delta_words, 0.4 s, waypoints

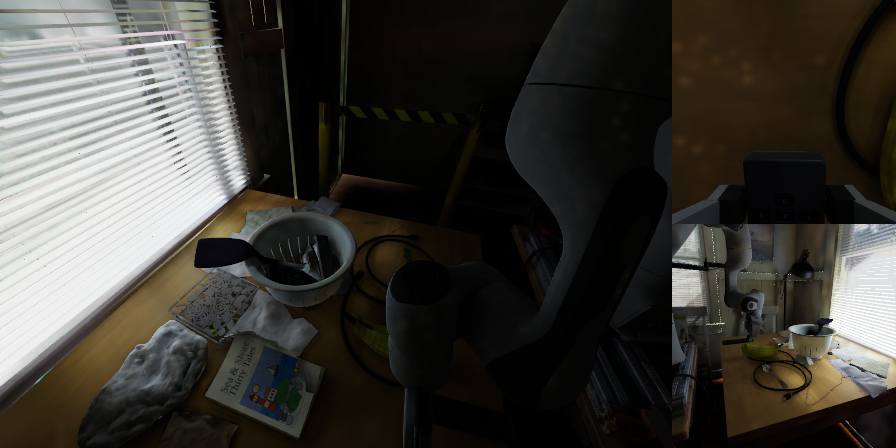R 150 529 168, 16 98 -13, 27 8 96, 44. Camera 607, 1 63 77, 100 -1 0

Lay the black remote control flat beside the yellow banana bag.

R right 5 down 32 near 4 tipaway 0 close 11
